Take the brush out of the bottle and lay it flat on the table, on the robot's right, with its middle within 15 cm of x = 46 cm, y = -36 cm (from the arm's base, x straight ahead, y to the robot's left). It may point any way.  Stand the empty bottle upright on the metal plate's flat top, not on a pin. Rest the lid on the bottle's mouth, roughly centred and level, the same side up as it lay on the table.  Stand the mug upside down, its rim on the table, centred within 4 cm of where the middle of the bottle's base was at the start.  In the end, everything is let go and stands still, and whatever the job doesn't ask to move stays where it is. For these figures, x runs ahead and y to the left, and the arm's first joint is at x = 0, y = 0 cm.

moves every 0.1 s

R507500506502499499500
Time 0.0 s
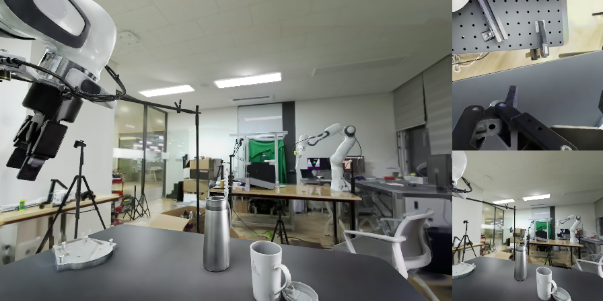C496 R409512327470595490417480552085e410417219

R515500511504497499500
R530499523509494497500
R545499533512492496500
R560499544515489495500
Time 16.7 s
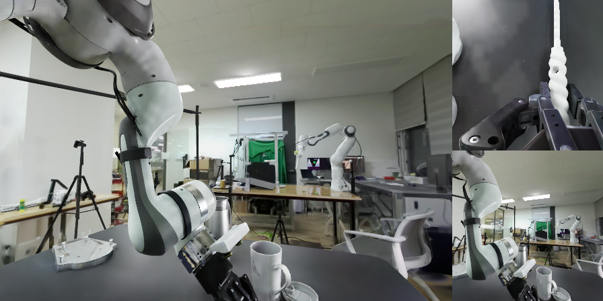C496 R520589340567567468457500410021e444441322

R499499497
R500498498
R500498499
R500498499
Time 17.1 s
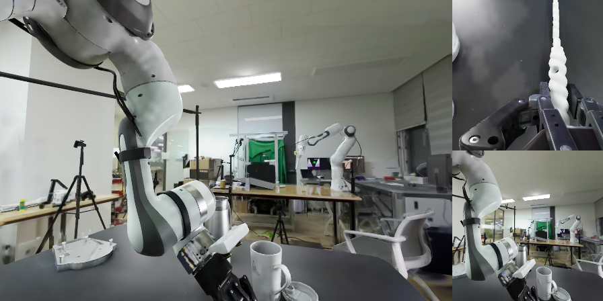C496 R520589339567567468457500410021e443441322

R500498500
R500498500
R500498500
R500498500
R500498500
R500498500
R500498500
hold
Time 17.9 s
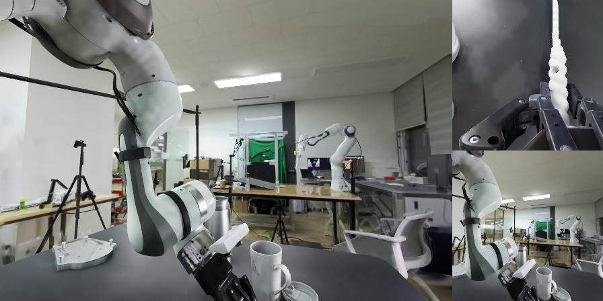C496 R520589339567567468457500410021e443440322

hold
hold
R500499500500500500514
R500500500500500500514
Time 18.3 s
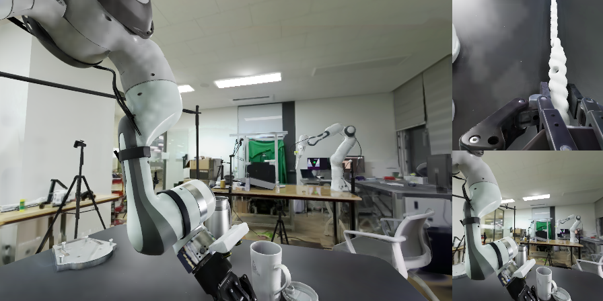C496 R520588339567567468457500410025e443440322

R501500500500500500514
R501500500500499500506
hold
hold
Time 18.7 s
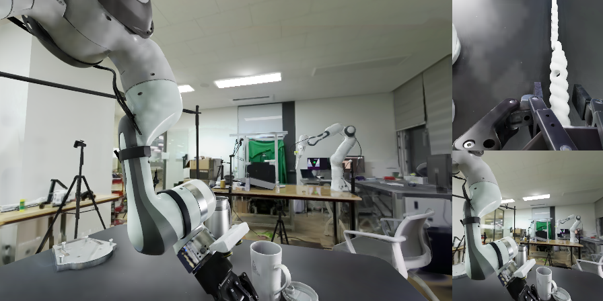C496 R520588339568567468458500409035e443440322

hold
hold
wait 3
R498491501500501500510
R496482502500501500510
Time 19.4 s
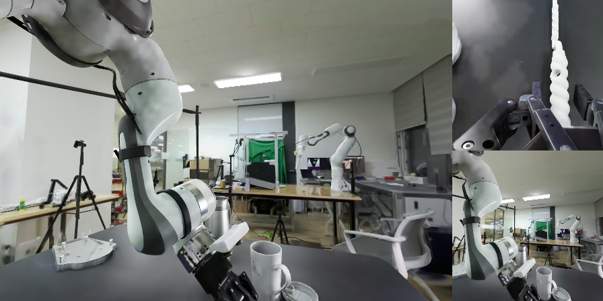C496 R520588340568567469458501409042e443439321

R492464504501502501508
R488448505
R483437512505509504500
R477432517510515507500
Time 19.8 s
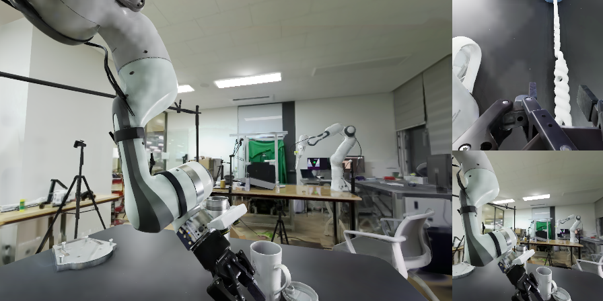C496 R518576344566570471454506411046e441431314

R474438523515520510500
R473446524518522512500
R475456523519524513500
R477464523519524514500
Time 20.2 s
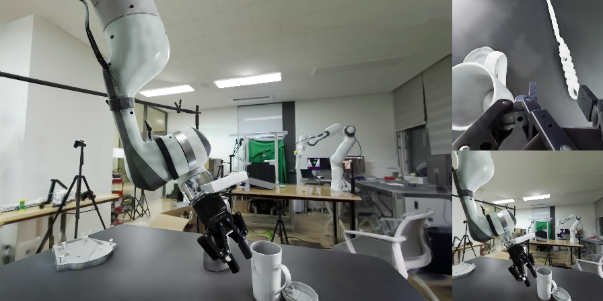C496 R511560354552581475435519426046e439420302

R478470524520524515500
R478473528520524515500
R479474533521524515500
R479473537522523514500
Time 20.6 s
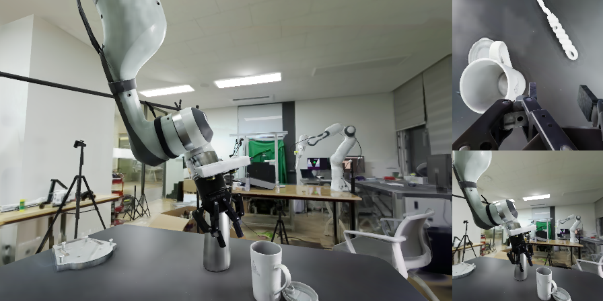C496 R505551362536592483416524451046e438415294

R479472542523523514500
R478471544523523514500
R477469547523524513500
R476467550522524513500
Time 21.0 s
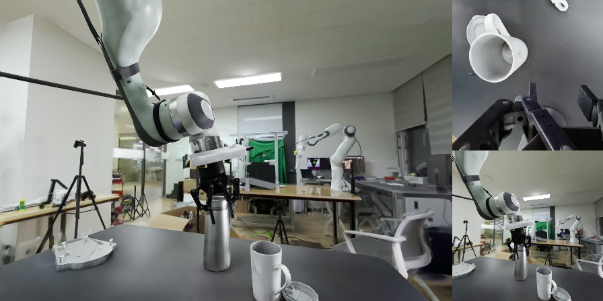C496 R499542374522597499405522478046e437413289

R473464554522524513500
R471462557521523513500
R470460561520522512500
R470460564519520511500
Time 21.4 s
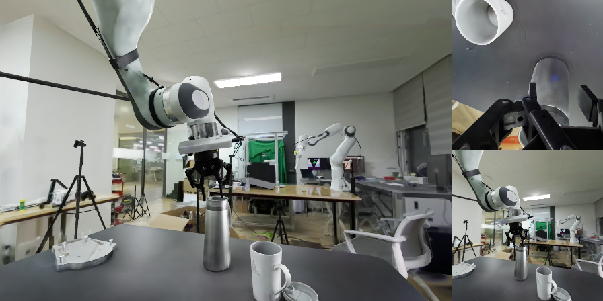C496 R491529390514597517401514504046e435411286

R471469564517518511500
R472479564516517510500
R479500556512513509500
R486518549508509507500
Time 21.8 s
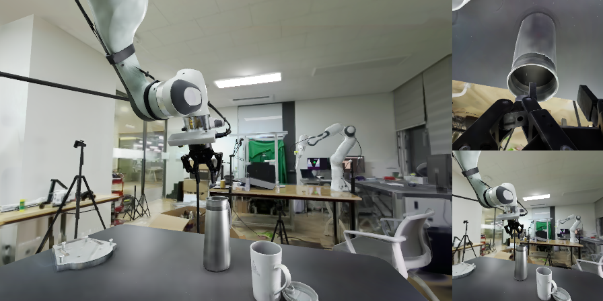C496 R484521404511594531402505521046e434412287

R494530538504506506500
R499533530502503504500
R500526523500502504500
R498517519500501503500
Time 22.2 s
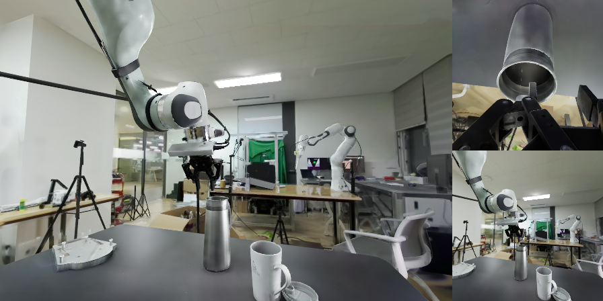C496 R484527409511594532403503524046e435414293

R497510516500500503500
R496507514501500503500
R496506513501500503500
R496507513500500503500
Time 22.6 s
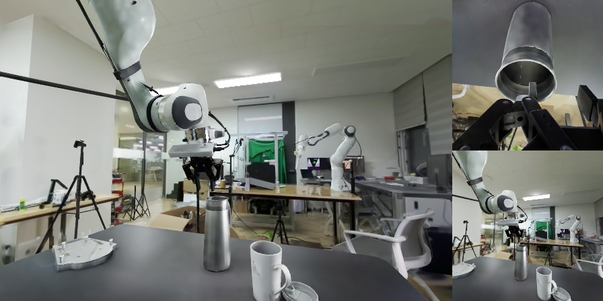C496 R484528411510594533403502525046e436415294

R497507511
R499506508
R500504504
hold
